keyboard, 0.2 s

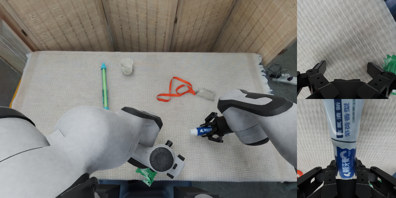R 259 775 176, -48 88 -2, 4 0 -100, 30. L 65 840 76, 8 99 13, -57 15 -81, 85. Camera 846, 0 92 40, 100 0 0

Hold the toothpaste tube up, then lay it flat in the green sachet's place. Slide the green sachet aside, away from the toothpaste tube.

R> r6 x30 L> a2 s3
